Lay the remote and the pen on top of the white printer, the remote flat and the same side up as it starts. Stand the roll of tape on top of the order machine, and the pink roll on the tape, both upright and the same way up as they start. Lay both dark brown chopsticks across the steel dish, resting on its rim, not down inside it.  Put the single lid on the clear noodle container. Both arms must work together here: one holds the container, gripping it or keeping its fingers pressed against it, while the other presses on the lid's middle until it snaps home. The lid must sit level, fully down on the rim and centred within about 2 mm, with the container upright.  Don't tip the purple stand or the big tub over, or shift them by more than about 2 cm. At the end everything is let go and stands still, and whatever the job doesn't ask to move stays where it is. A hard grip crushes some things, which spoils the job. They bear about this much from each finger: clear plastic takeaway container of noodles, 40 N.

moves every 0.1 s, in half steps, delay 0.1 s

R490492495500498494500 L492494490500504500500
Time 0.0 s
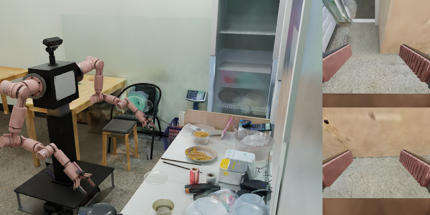C520 R401760613567569473463498407081e282701658 L486756822569567472464498407082e369701875 E500526

R480486493498494488500 L486482475497510499500
R453472484498486477492 L469468452496520500492
R432458475500480466492 L454458432496528500492
R460468501499480468483 L438446410496536500487
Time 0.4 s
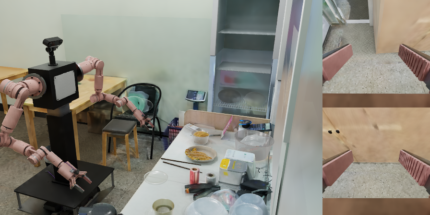C520 R396752613579557478471505404077e270695647 L481752815565566463455495411078e369700878 E500526

R447476484497484475483 L461464442498522501492
R435488465496490489483e508364351 L492490486500506500495
R418466450491484476483e508396415 L465468449496520500500
R442466478494484474488 L465468449496520500500
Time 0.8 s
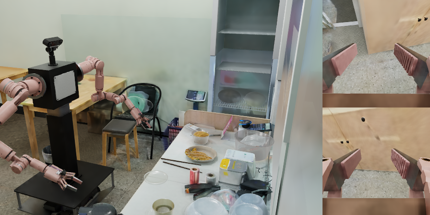C520 R384746607591539485480510403053e261670614 L473746803558566452442493419068e372699882 E500526

R428460481495476470483 L456462438496526500492
R405432464498472449483 L428442403494540500492
R401448461526494484484 L421434391494544500487
R415452464558516516493 L421434389494544500492
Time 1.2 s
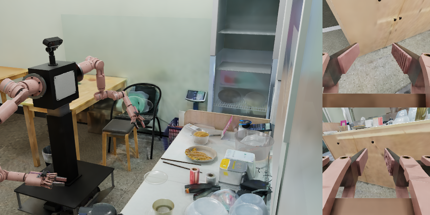C520 R366734601599513499496516401029e262661609 L460737787544564438425489435059e379698885 E500526

R414448467567516523500 L421434391497540499493
R417448468568516525500 L419434390501536497500
R419448467565516524500 L418432388504534494500
R419448469565516524500 L419434390508532493500
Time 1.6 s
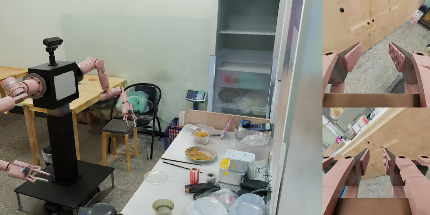C520 R348722593596529495477563426025e266634598 L443725764525565428409489459051e393694876 E500526

R421448468564516527500 L418434388508530493500
R421444468565514524500 L420432387508530493500
R430450469557512521500 L418434388508532493500
R438456473551512521500 L419434390508532493500
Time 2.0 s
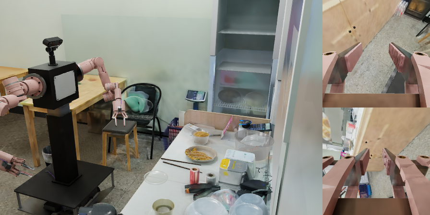C520 R331710586589545503457586471025e286616595 L425712740511569429402495479051e404688853 E500526

R457468482534508515500e506478504 L432442406509526495500
R474484489518504508500e488482502 L444452423506522493500
R493488492509502501500 L463466448502516495500
R499496498 L476478471501510497500
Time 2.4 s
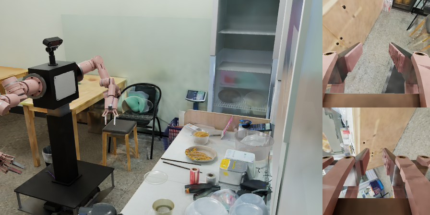C520 R323704582585552508448586495025e288613596 L412701721501573431400499497051e409677833 E500526

L489490487
L496498500
hold
hold
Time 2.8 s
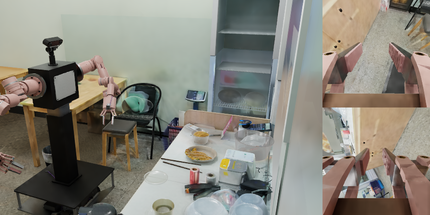C520 R323704582585552508448586495025e288613596 L410700718500573432400499500051e410674829 E500526

B505502501
B509504501
B514506501
B517508500
B518509500
B518509501
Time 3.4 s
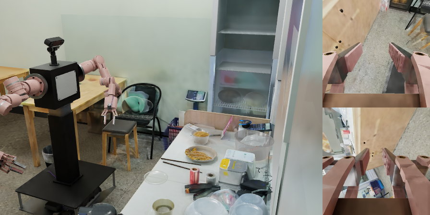C520 R326704582585552508448586495025e291613596 L413700718499573432400499500051e413674829 E500526

B517509500
B517509500
B517509500
B518509501
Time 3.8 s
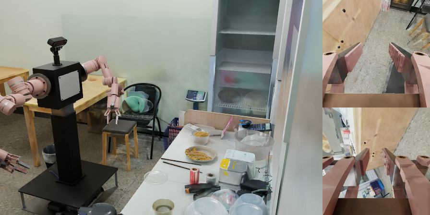C520 R331704582585552508448586495025e297613596 L418700718499573432400500500051e418674829 E500526

B518509501
B518509500
B518509500
B517509501
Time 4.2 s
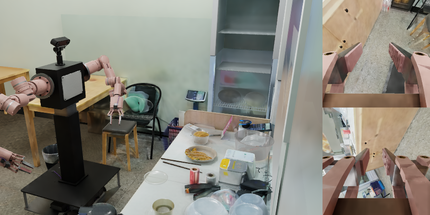C520 R336704582585552509448586495025e302613597 L423700719499573432400500500051e423674830 E500526

B517509501
B517509501
B518508500
B518508500
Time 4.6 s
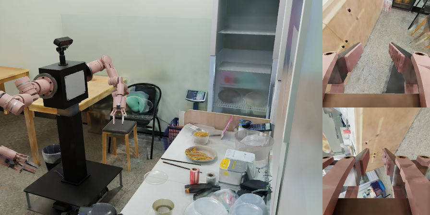C520 R341704583585552509448586495025e307613597 L428700719500573432400500500051e428674830 E500526

B518508501
B518509501
B517509500
B517509500
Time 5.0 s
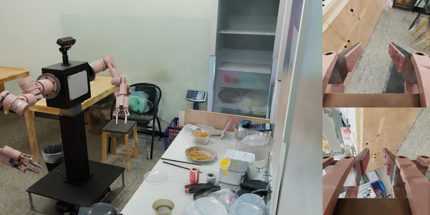C520 R347704583585552509448586495025e312613597 L433700719500573432400500500051e433674830 E500526

B517509501
B518509501
B518509501
B518509500
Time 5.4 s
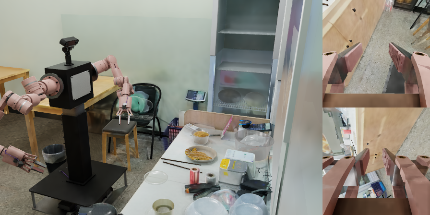C520 R352704583585552509448586495025e317613598 L438700720500573432400500500051e438674831 E500526

B518509500
B517509500
B517509501
B517509501
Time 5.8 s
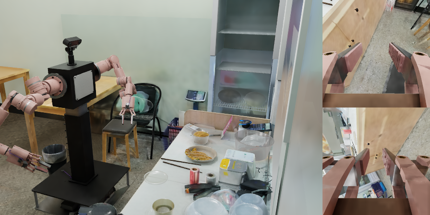C520 R357704584585552509448586495025e322613598 L443700720500573432400500500051e443674831 E500526

B518509500
B518509501
B518509501
B518509500
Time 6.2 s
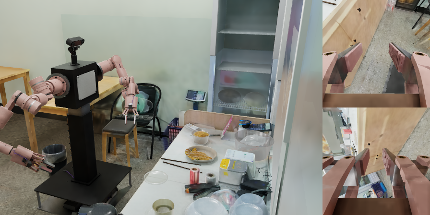C520 R362704584585552509448586495025e328613598 L448700721500573432400500500051e448674832 E500526

B518509500
B517509501
B517508501
B517508500
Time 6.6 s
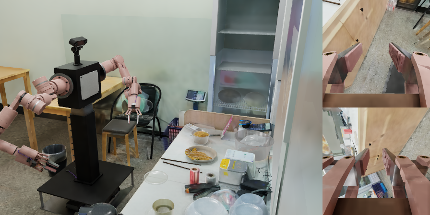C520 R367704585585552509448586495025e333613599 L453700721500573432400500500051e453674832 E500526

B518508500
B518509501
B518509501
B518509501
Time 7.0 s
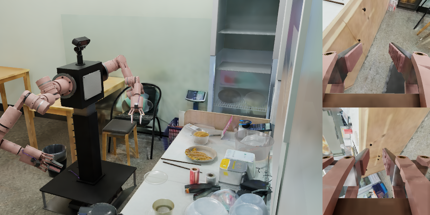C520 R372704585585552509448586495025e338613599 L458700722500573432400500500051e458674833 E500526

B517509501
B517509500
B517509500
B518509501
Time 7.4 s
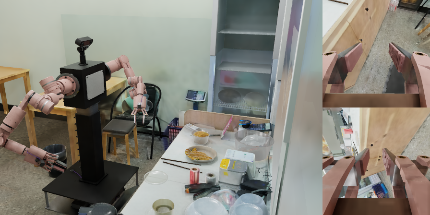C520 R378704585585552509449586495025e343613599 L463700722500573432400500500051e463674833 E500526

B518509500
B518509500
B518509501
B518509501
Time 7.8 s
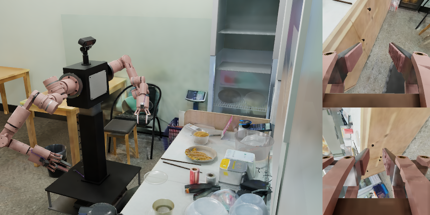C520 R383704586585552509449586495025e348613600 L469700723500573432400500500051e468674833 E500526

B517509501
B517509500
B517509500
B518509500
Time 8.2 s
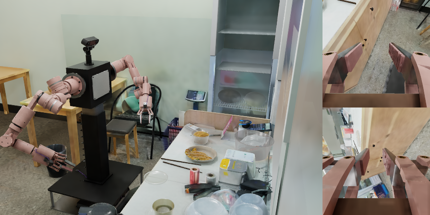C520 R388704586585552509449586495025e354613600 L474700723500573432400500500051e473674834 E500526

B518508501
B518508501
B518509500
B517509500
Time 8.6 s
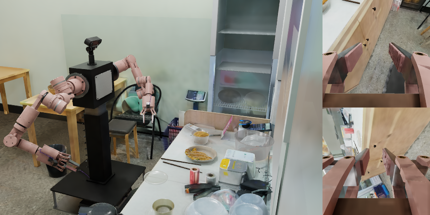C520 R393704586585552509449586495025e359613600 L479700723500573432400500500051e478674834 E500526

B517509501
B517509501
B518509500
B518509500
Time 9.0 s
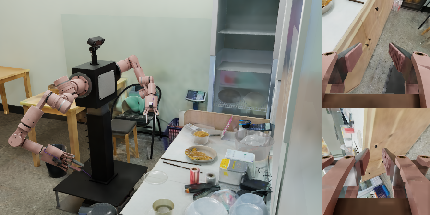C520 R398704587585552509449586495025e364613601 L484700724500573432400500499051e483674835 E500526

B518509501
B518509501
B517509501
B517509500
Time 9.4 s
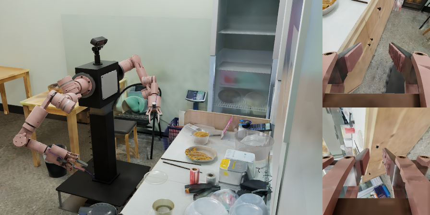C520 R404704587585552509449586495025e369613601 L489700724500573432400500499051e488674835 E500526

B517509500
B518508501
B518508500
B518509500
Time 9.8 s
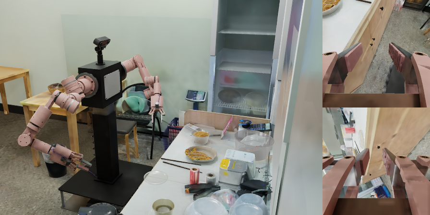C520 R409704588585552509449586495025e374613602 L494700725500573432400500499051e493674836 E500526

B518509501
B518509501
B517509501
B517509500
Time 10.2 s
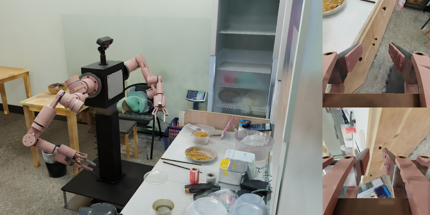C520 R414704588585552509449586495025e379613602 L499700725500573432400500499050e498674836 E500526

B517509500
B518509500
B518509500
B518509501
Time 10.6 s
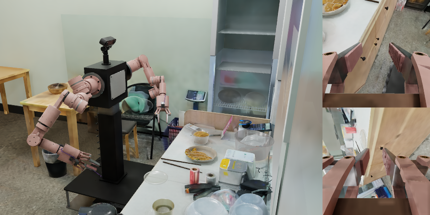C520 R419704588585552509449586495025e384613602 L504700726500573432400500499050e503674837 E500526

B518509501
B517508500
B517508500
B517508501
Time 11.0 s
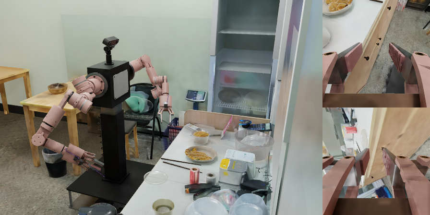C520 R424704589585552510449586495025e390613603 L509700726500573432400500499050e508674837 E500526

B518509501
B518509501
B518509500
B518509500
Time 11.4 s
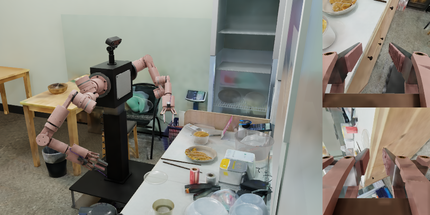C520 R429704589585552510449586495025e395613603 L514700727500573432400500499050e513674838 E500526

B517509501
B517509501
B517509500
B518509500
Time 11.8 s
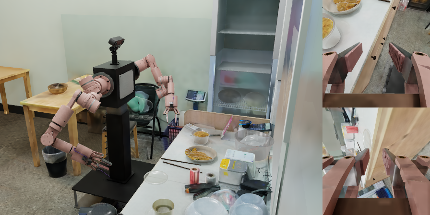C520 R435704590585552510449586495025e400613604 L519700727500573432400500499050e518674838 E500526

B518509501
B518509501
B518509500
B517509500
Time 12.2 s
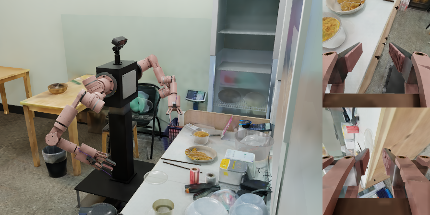C520 R440704590585552510449586495025e405613604 L524700728500573432400500499050e523674839 E500526

B517509501
B517509501
B518509500
B518508500
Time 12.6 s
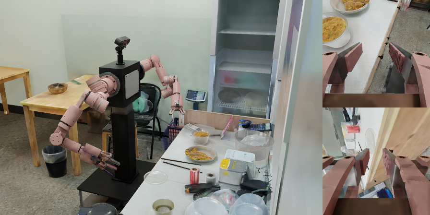C520 R445704591585552510449586494025e410613604 L529700728500573432400500499050e528674839 E500526

B518508500
B518509501
B517509501
B517509500
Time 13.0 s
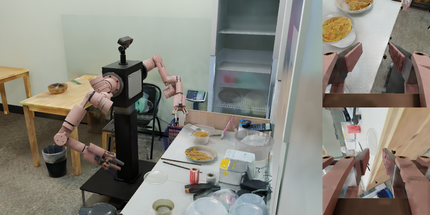C520 R450704591585552510449586494025e415613605 L535700729501573432400500499050e533674839 E500526

B517509501
B518509501
B518509501
B518509500
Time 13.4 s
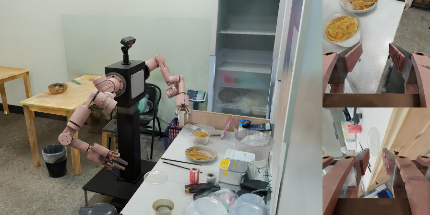C520 R455704591585552510449586494025e421613605 L540700729501573432400500499050e538674840 E500526

B518509500
B518509500
B518509501
B518509501
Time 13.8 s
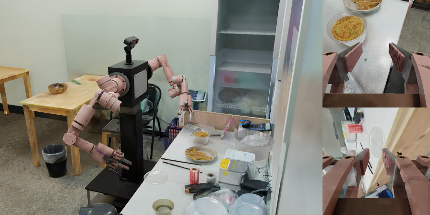C520 R461704592585552510449586494025e426613606 L545700730501573432400500499050e543674841 E500526

B517509500
B517508500
B517508501
B517508501
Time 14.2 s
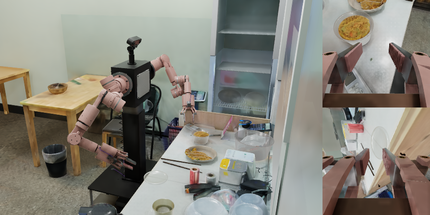C520 R466704592585552510449586494025e431613606 L550700730501573432400500499050e548674841 E500526

B518509500
B518509500
B518509501
B518509501
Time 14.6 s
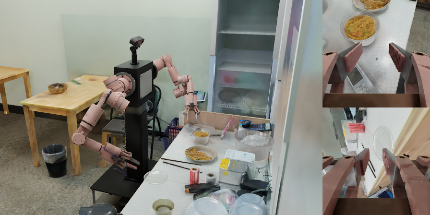C520 R471704593585552510449586494025e436613606 L555700731501573432400500498050e553674841 E500526

B518509500
B517509500
B517509501
B517509501
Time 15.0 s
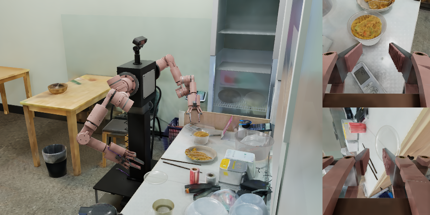C520 R476704593585552510449586494025e441613607 L560700731501573432400500498050e558674842 E500526

B518509500
B518509500
B518509501
B518509500
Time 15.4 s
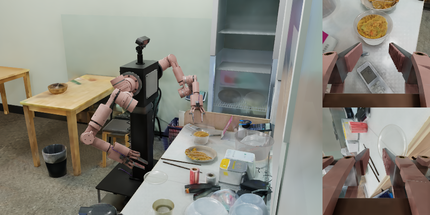C520 R481704594585552510449586494025e446613607 L565700732501573432400500498050e563674843 E500526

B517509500
B517508501
B517508501
B518508501
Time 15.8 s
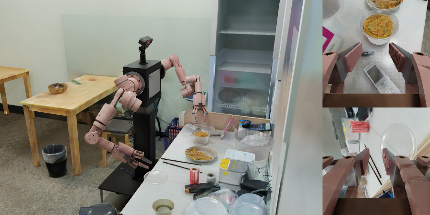C520 R486704594585552510449586494025e452613608 L570700732501573432400500498050e568674843 E500526

B513507500
B509505500
B505503500
hold
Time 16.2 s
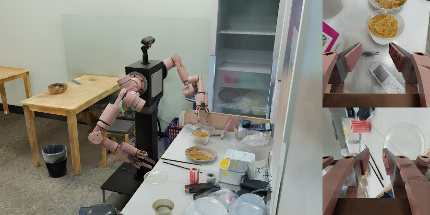C520 R490704594585552510449586494025e455613608 L574700733501573432400500498050e571674843 E500526

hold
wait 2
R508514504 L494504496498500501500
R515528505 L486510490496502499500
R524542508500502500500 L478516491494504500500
